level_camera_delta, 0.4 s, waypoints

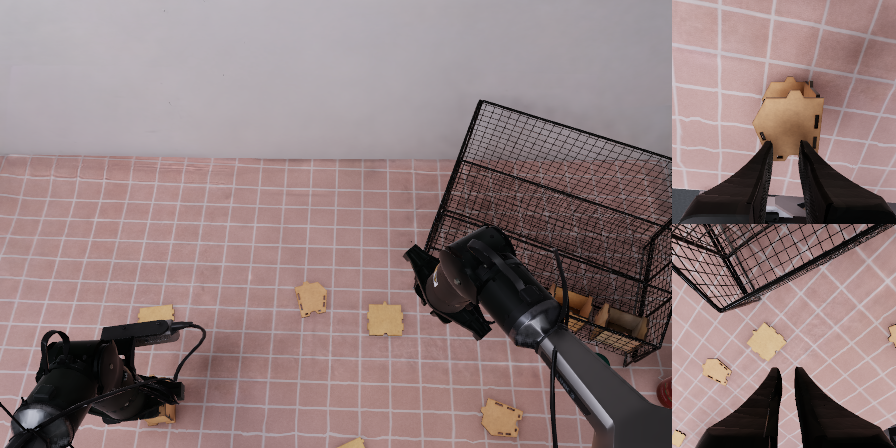R 142 785 294, -7 99 13, 64 15 -75, 12. L -265 866 166, 3 100 -3, 99 -3 12, 20. Camera 939, 0 88 47, 100 -1 0

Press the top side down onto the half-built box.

R500500500500500500499 L498526483501500510499
